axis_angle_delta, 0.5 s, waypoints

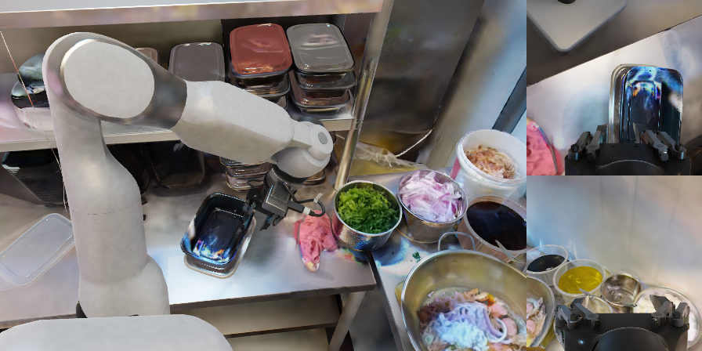R 662 -319 302, 79 21 -58, 28 -96 2, 88. L 280 406 155, -26 21 -94, -73 60 33, 36. Camera 106 -73 922, 25 60 -76, 92 -39 0

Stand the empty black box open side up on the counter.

left position: -1.0 0.2 -0.7; rotation: 0.39 0.40 -0.83 4.8; gripper: 3.6
